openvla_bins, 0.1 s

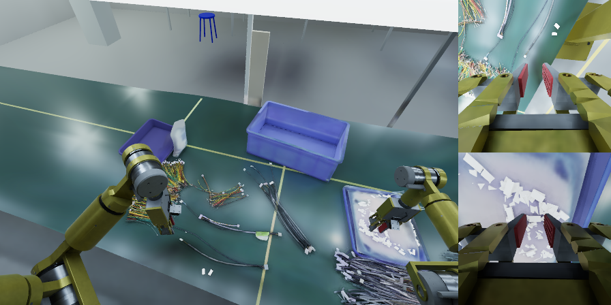R 606 312 895, 1 68 73, -99 -11 11, 28. L -196 249 728, 1 69 72, 11 72 -69, 24. Base. Camera 928, -1 -69 -73

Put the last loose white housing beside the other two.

128 129 128 128 128 128 92 128 128 128 128 128 128 78 128 128 128
